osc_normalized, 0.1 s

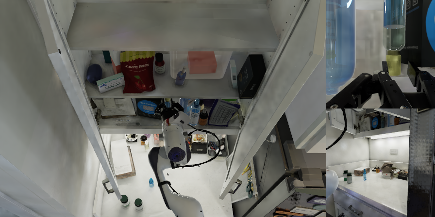R 707 18 701, 96 -3 -27, 4 100 1, 35. Camera -41 146 1744, 56 -8 -83, -13 -99 1

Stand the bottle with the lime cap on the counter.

[0.002, -0.001, 0.000, -0.004, -0.003, -0.004, 0.21]
